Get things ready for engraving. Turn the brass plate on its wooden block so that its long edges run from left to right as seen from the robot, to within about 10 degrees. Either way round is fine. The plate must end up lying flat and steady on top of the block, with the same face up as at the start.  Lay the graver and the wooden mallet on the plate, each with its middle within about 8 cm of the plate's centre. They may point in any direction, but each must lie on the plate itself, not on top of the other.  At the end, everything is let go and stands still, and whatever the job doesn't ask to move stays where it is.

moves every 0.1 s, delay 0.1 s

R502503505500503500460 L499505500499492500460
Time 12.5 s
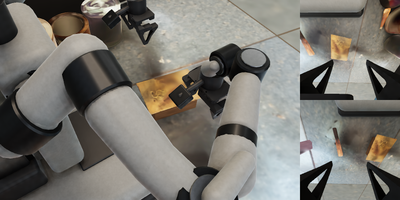C553 R535655362500600500446500584090e516597280 L488654432500600498446502584089e406596449

R503507509500506500460 L500508498498484500460
R504510515501509500467 L499510499498481500467
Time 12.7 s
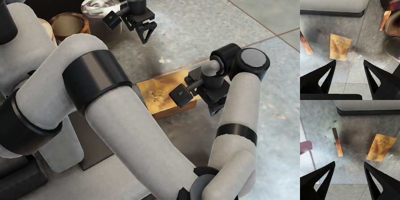C553 R535655364499600502450498587055e517598281 L488656432499600497436502577054e404596449

R506514518501511499488e504499511 L499509499498481500488e491485498
R506515520501512499500e505497514 L499509499498481500500e492483497
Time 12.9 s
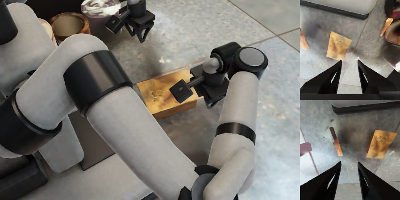C553 R536660368499600501460498592042e517599283 L487660432498600494423502564041e402593449

R508510521501512498500 L500507501499481499500
R510507524502512498500 L503505502499481498500
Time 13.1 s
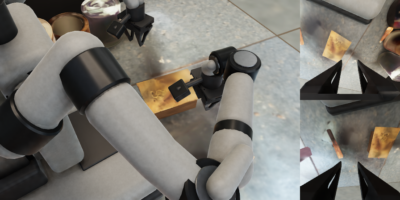C553 R538661371500600502467498594042e518600285 L487661433500600494417503555041e401592448

R507513522501512499500 L500509499498482499500
R505515520501512499500e504503516 L498511497497481500500
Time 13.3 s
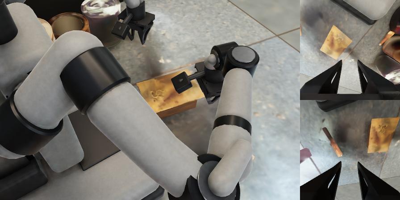C553 R541662376502600505476496597042e519602288 L487662433501600494410504543041e399591448

R503517519500512500500e504501516 L499510497497481500500
R507513520500511499500 L500510497497481500500
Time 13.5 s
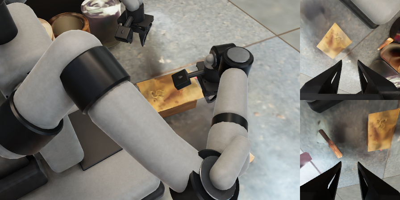C553 R541668380500600503487497599042e520603292 L487665434502600493403504526041e398591448

R510509523502512497500 L500511496497481500500e500494498
R505514520501512498500 L500510495497481499500e501493498
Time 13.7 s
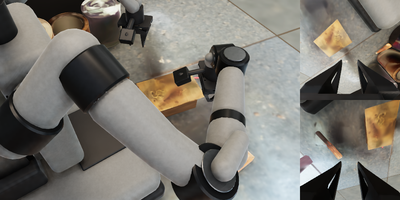C553 R543668384503600505494496600042e520605294 L485668432501600491401503516041e398590448

R504517518501512500500e502506517 L503506499498481498500
R502521517501511501500e502505518 L506505502499481498500
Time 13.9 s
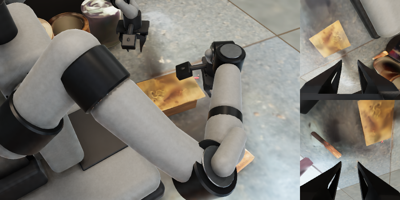C553 R544672387503600505503495600042e521607297 L486670434504600491400504501041e398590447

R504517518501511499500 L501510496497482500500
R507515523501511498500 L500519495496482500500
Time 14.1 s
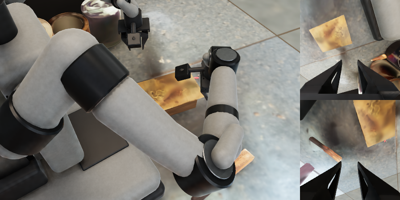C553 R545676390504600505512495599042e521608300 L485672435504600491401503487041e398591447

R505522524501511499500 L501526494496482499500e507511500
R504528523501511500500 L500532494496482499500e509514500
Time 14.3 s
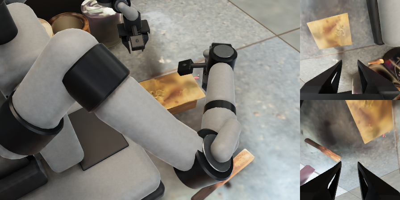C553 R548680396506600505523493597042e521613306 L484680433506599488404502471041e399594447

R503530524501511500500e496517527 L501531499498481500500
R500519516501507500500e498508518 L505515500499489499500
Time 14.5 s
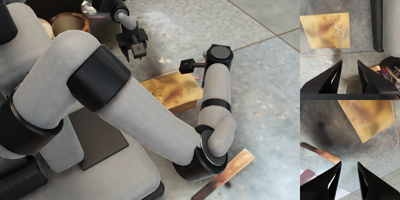C553 R550685399506600506530493595042e520615309 L484684434507599490408503460041e400596447

R499519516501506499500 L502520495497489499500
R505523520501510499500 L502528498498484499500
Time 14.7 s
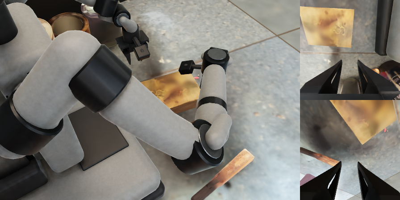C553 R550688401507600506533492594042e520617314 L485687433509599489411503455041e401600447

R501519515501507500500 L500523497498488500500
R498519513501506500500 L502519496498490499500
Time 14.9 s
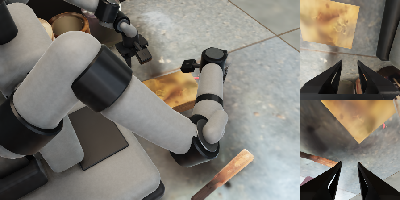C553 R550694405506600505540493591042e519620318 L483695433509599489417501444041e402604447

R503519514501507499500 L505517500499488498500
R503519515501507499500 L503521498498488500500
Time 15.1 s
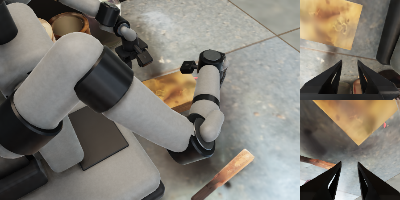C553 R552698407508600506545491589042e517623321 L484698433510599489422501437041e403608446

R498513509500503500500 L501514496498493500500
R499510507501503500500 L504508498499494499500e505506499
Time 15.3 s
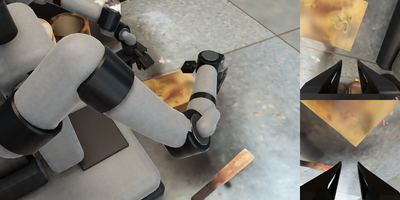C553 R551700408507600505547492588042e517624323 L483701433510599488424500435041e403610446

R503509508501504499500 L504507500499494499500e504505499
R502511507500504500500 L504507500499494499500
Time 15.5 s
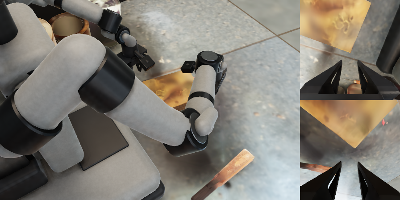C553 R552702410508599506550491586042e516625326 L483703433511599489428500431041e404611446

R498510507500503500500 L503507498499495499500
R499507506 L503506499499496499500
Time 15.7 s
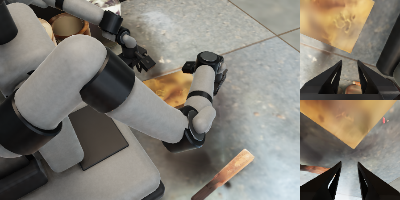C553 R552704411508600506552491585042e515626327 L483704433511599488430499429041e404613445

R500506505501502500500 L503505500500496499500
R501506504 L504504500500496499500
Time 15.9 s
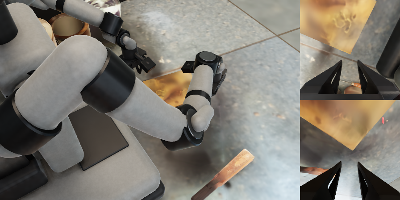C553 R552704411508599506553491584042e515626328 L483705433512599489431500427041e404614445

R501506504500502499500 L503504499499496500500
R500506505 L503504500499496500500
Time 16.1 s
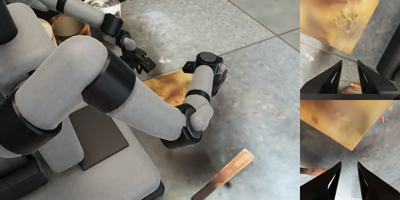C553 R553705412509599506554490584042e514627329 L483706433511599488433499426041e404615445

R499504504500501500500 L504502500
R499502502 L504500499
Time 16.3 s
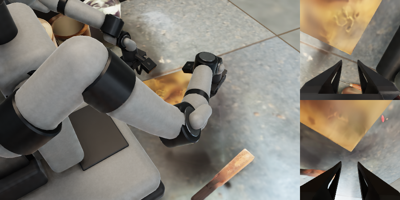C553 R553706413509599506555490583042e514627330 L483707433511599489434499425041e404616445

L503499499
L503499500
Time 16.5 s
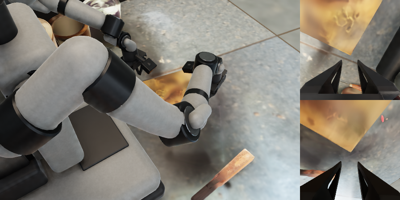C553 R553706413509599506555490583042e514627330 L483707433511599489434499425041e404616445

L503499500
L503499500
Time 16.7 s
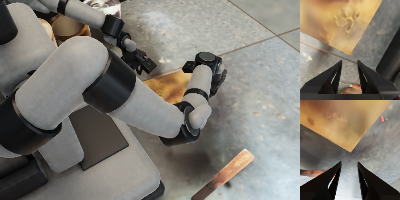C553 R553706413509599506555490583042e514627331 L484707433512599488435499424041e404616445

L502499500
hold
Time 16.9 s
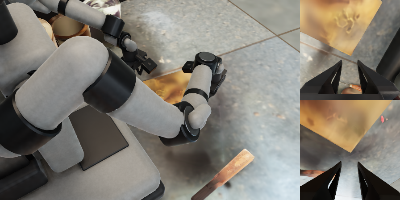C553 R553706413509599506555490583042e513627331 L484707432512599488435499424041e404616445

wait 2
R500515501 L500514503
R500530502 L500529505501500499500
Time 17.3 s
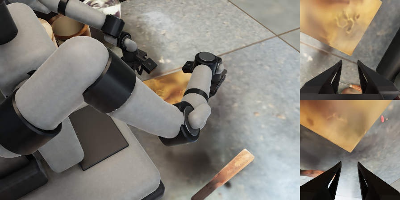C553 R554708413510599506555490583042e513628332 L484708433512599489436499423041e405617444

R496529502 L499527503
R493522504 L501522496
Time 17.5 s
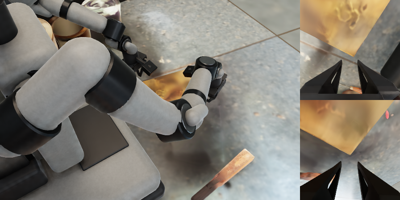C553 R553716412509600504556492583042e511630335 L482716435511599489436499423041e405620443

R495518506 L506520497
R493512506501500500500 L510514497
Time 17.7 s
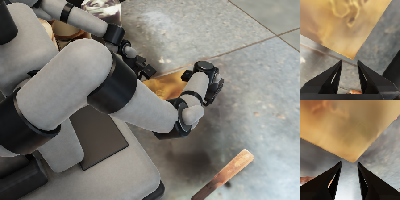C553 R553719413509599505555490583042e510631337 L484719435512599490436500423041e406623442

R488507504501501500500 L510508495
R488502500501503501500 L512502498500505499500
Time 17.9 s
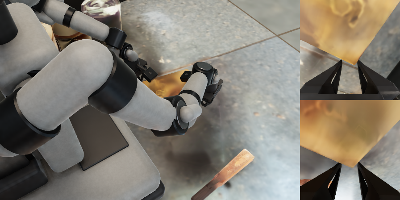C553 R551721414509599505557491582042e509632338 L485721434512599490436500423041e408625441

R490500496502505502500 L511500503501508499500
R492502485501509504500 L510499512502513499500
